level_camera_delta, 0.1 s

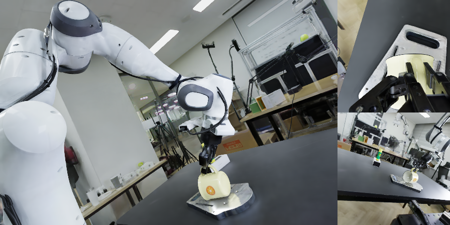R 52 207 743, -50 80 34, 57 0 82, 17. Camera 335, 3 -6 100, 90 44 0

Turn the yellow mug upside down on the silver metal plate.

R499495500498500497483
